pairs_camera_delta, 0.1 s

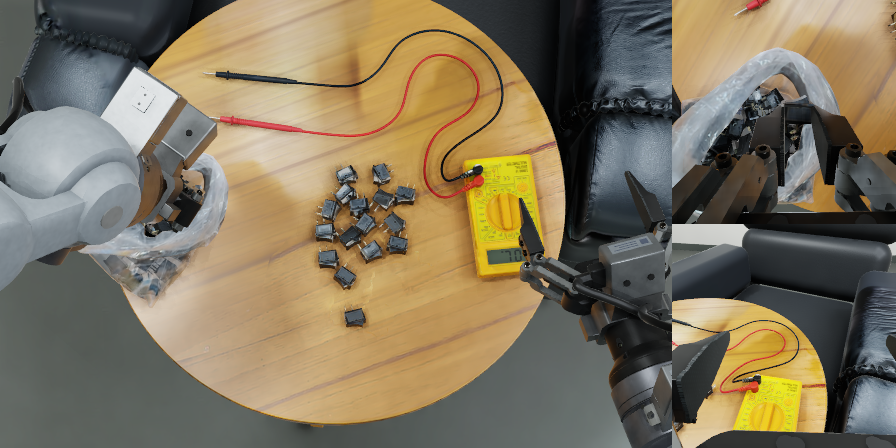R 212 -34 985, -24 -84 49, 97 -24 7, 98. L -142 -32 1058, 17 0 99, 82 56 -14, 20. Camera 1112, 0 -24 -97

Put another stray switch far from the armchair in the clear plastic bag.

L: position x=-7 y=-5 z=+3 rotation rx=+0.1 ry=-0.8 rz=-2.3 grip=-20
